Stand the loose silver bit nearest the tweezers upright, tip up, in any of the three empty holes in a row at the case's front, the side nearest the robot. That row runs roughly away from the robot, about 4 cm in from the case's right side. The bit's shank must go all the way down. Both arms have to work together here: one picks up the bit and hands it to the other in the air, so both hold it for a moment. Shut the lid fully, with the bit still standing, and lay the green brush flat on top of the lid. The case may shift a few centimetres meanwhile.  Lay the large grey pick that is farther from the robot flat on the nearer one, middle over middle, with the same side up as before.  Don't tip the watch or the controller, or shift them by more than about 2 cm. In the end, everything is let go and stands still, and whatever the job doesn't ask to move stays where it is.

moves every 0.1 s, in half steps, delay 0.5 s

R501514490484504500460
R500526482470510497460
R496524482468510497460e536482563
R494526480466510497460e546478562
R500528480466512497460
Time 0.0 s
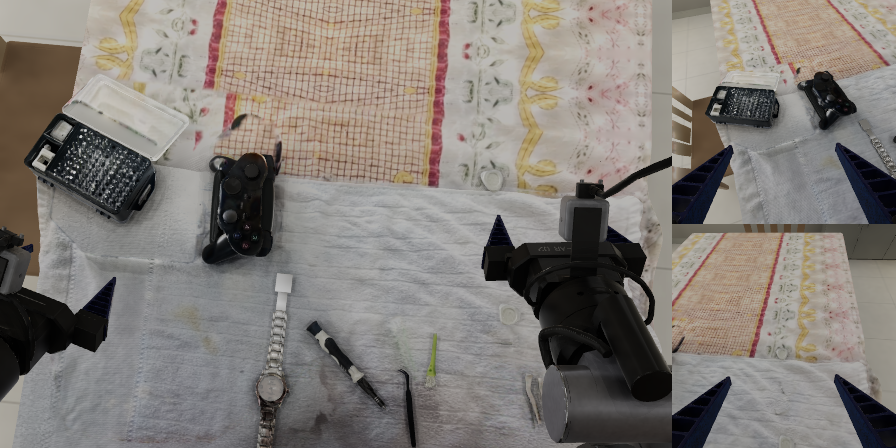C573 R555723323496558581600503503104e554718218 L420725309529560575593500464103e390697195

R496528482468516501475
R500530480470518503491
R511536473466520499500e632400558
R510534475468520501500e567424550
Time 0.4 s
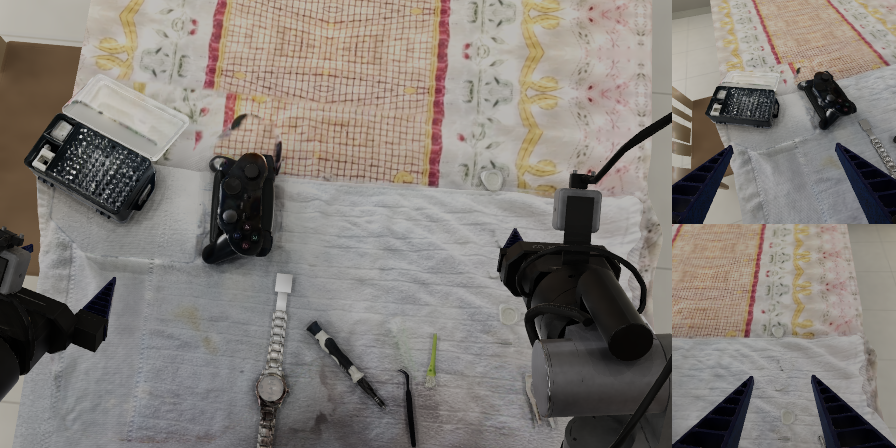C573 R555729318502574567600502495051e559715226 L420725309529560575593500464103e390697195

R504532478472522503500
R502532478474526504500
R502532476476526506500
R504532476479528508500
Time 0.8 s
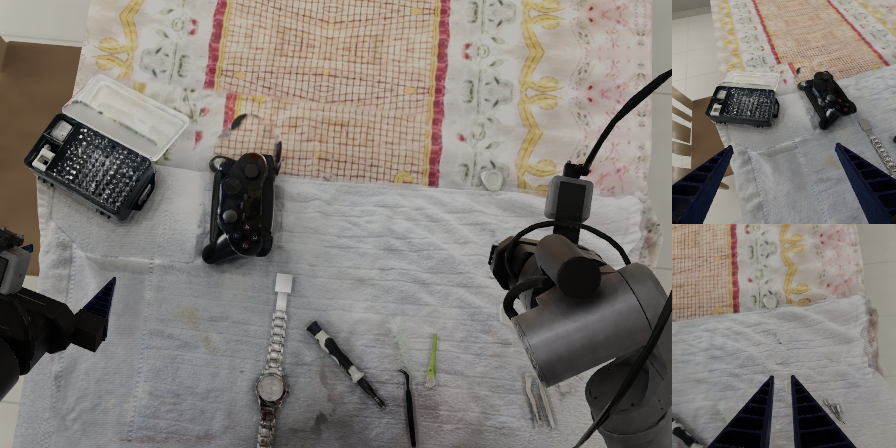C573 R554735314507588548598503482019e577704237 L420725309529560575593500464103e390697195

R501534474481530508500e505488510
R502534476483532508500e507490505
R502532476483532508500
R502532476487534509500
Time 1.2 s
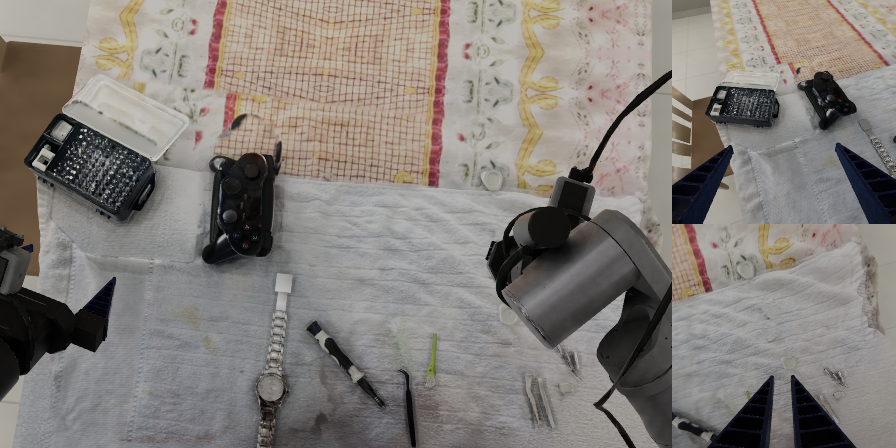C573 R554742309509596527593501464019e584694245 L420725309529560575593500464103e390697195

R500534476491534509500
R501536474491536509500e517496486
R499534474491536509500e523488488
R506520483494518503500
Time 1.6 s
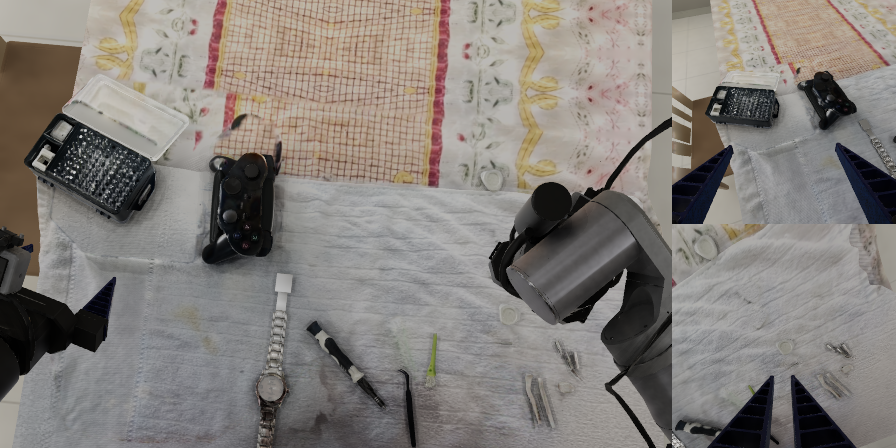C573 R554749303508599512583500444019e585692247 L420725309529560575593500464103e390697195

R501518486496516500500
R501520486498524502500
R498522482498522502500e521486488
R499512490500512500500e526474499
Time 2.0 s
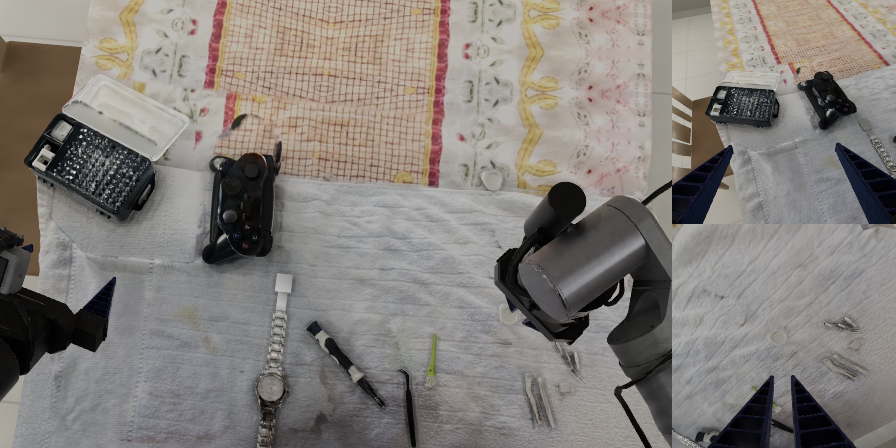C573 R554755298502600504565501424019e586694244 L420725309529560575593500464103e390697195

R503508494500508500500
R497508494500510502500
R499510490500512500500
R499510494500512500500e514486499
